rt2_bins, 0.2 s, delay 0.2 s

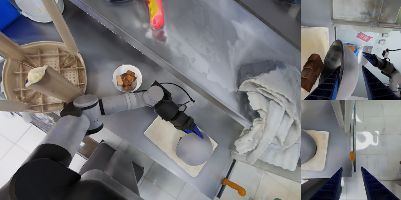R 240 -458 211, 50 0 -87, 0 -100 0, 44. L 363 -158 128, -2 -100 -7, 9 -8 99, 48. Camera 213 147 760, 24 -5 -97, 56 -81 18

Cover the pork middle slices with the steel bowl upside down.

0 128 128 128 128 128 128 145 130 129 120 148 124 117 44
